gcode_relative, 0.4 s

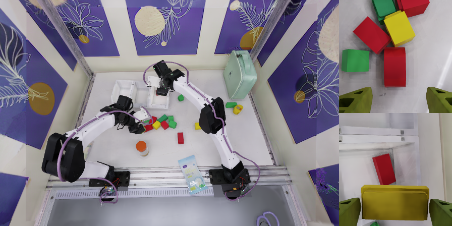R 494 39 145, 53 25 -81, 85 -16 51, 62. L 267 149 82, 18 -45 -87, -92 -39 1, 49. Camera -112 -8 853, 51 0 -86, -2 -100 -1

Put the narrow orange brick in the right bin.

T1 G91 G1 X-0.2 Y1.4 Z-3.3 A-0.2 B-0.2 C0.3 S52.2
